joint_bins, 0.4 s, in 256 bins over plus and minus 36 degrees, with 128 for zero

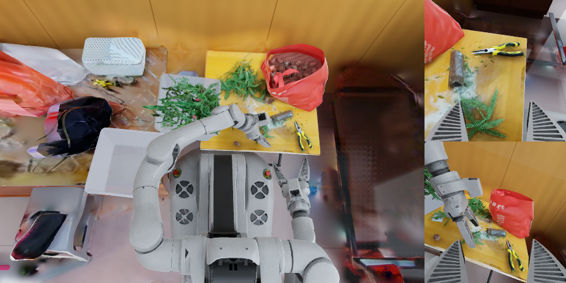R joints -155 18 3 -168 -30 -18 27, 364 -266 186, 93 -2 -36, 11 -94 33, 119. L joints 12 12 87 -71 -51 44 -29, 548 -206 34, 10 -58 -81, -99 -17 0, 114. Camera -1 55 1333, 36 0 -93, 1 -100 0

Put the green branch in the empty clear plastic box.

128 128 128 128 128 128 128 252 129 126 129 131 128 126 128 202
